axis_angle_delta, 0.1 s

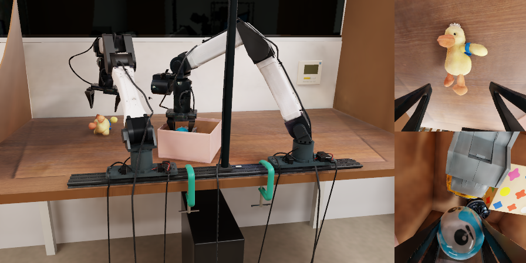R 176 112 69, 1 3 -100, -19 -98 -3, 48. L 449 397 116, 0 17 -99, -10 -98 -17, 92. Camera -875 224 422, 94 -15 -30, -16 -99 0

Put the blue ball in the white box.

right position: -0.2 -1.0 -0.5; rotation: -0.90 0.31 0.30 1.6; gripper: 1.0
left position: 0.0 0.0 0.0; gripper: 9.3
